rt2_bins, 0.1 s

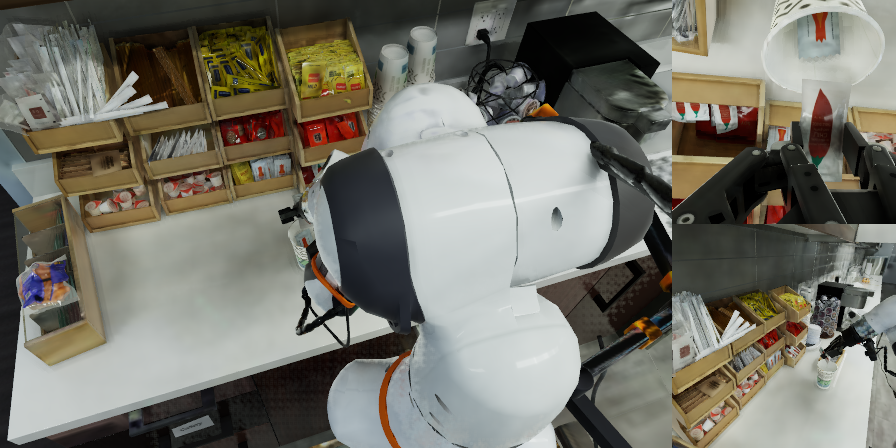R 490 35 169, 62 9 -78, -13 99 2, 34. Camera -100 158 904, 58 -19 -79, -30 -95 1

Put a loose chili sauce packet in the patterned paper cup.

0 129 128 128 128 128 128 157
